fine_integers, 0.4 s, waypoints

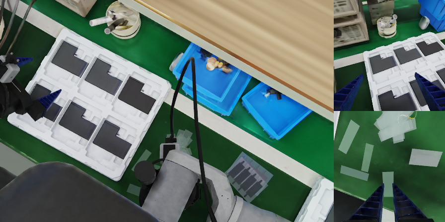R 165 -86 41, -1 0 -100, 53 -85 -1, 19. L 248 313 104, 78 -23 -58, -28 -96 0, 103. Camera 177 -64 1038, 15 9 -98, 51 -86 0
16503,-8570,4063,-30151,-8655,117,1908,24772,31251,10421,26535,-3712,13723,10340

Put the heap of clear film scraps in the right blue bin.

17851,-8937,5258,-30184,-8580,-284,345,24772,31251,10421,26535,-3712,13723,10340
